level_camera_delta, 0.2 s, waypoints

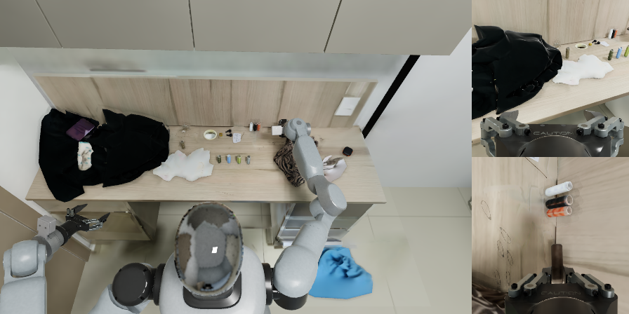R 256 1123 963, -8 73 68, -3 -68 73, 18. L -500 995 432, 27 58 77, 94 1 -34, 101. Camera 1195, 2 83 56, 100 -2 0

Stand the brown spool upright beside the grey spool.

R470490460512481471494
